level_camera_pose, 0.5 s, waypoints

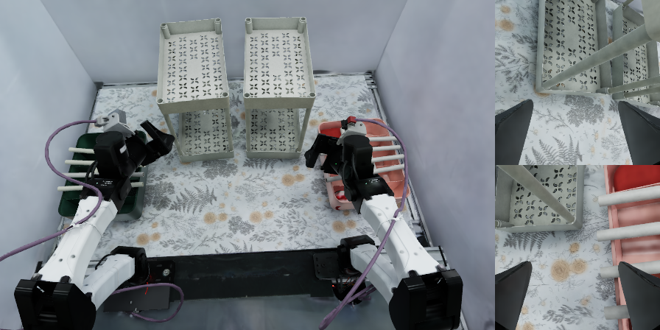R 204 777 471, -18 51 84, 95 32 1, 88. L -274 722 487, 17 38 91, 85 -52 6, 89. Camera 929, -2 87 49, 100 2 0
R551694368482551584595532501088 L431681372517538591585448506089

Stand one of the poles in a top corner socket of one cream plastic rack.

R539696369482543589596525507034 L427681372501551586585455526034
